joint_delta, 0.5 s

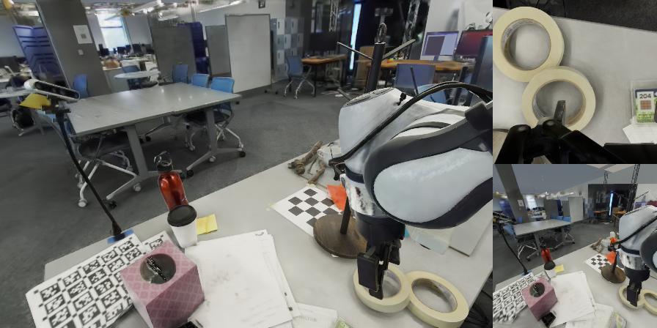R joints 39 28 -29 -117 14 127 -4, 520 95 123, -24 -8 -97, -10 99 -5, 87. Camera 441 472 539, 70 -55 -46, -64 -77 -6

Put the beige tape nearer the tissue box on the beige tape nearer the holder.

R527578464562507509467500
